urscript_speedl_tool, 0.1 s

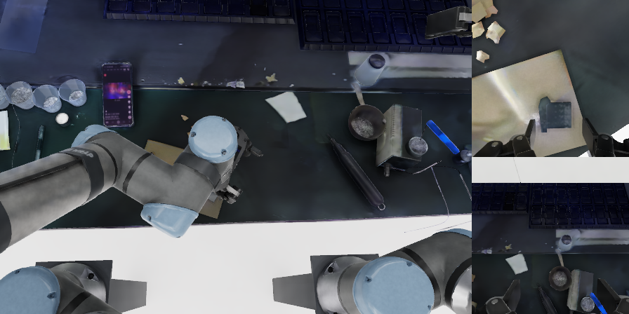R 371 436 368, -1 87 49, 100 -1 3, 88. L 6 833 216, 0 100 -1, 84 0 -55, 59. Camera 872, 7 94 33, 100 -8 0

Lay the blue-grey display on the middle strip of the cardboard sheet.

speedl(in_tool([0.000, 0.000, 0.000, 0.00, 0.00, 0.00]), a=5) # right
rq_move(0) # right
speedl(in_tool([-0.002, -0.002, 0.009, 0.00, 0.00, 0.00]), a=5) # left
rq_move(86) # left
